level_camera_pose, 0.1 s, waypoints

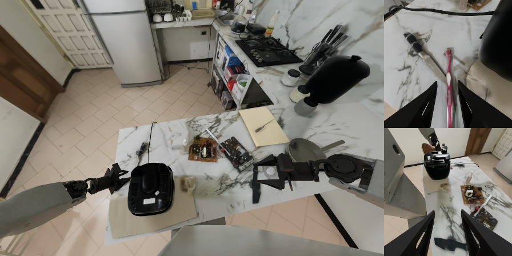R 234 473 126, -82 56 11, 12 -1 99, 54. L -336 700 173, 54 70 46, 64 1 -77, 42. Base. Head 0 56. Camera 734, 0 83 56, 100 0 0
R559618282418556511512499599054 L416675293554570546564501423042 B500500500 E500500

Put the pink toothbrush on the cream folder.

R559618282418556511513499599056 L417677294555571545564500423043
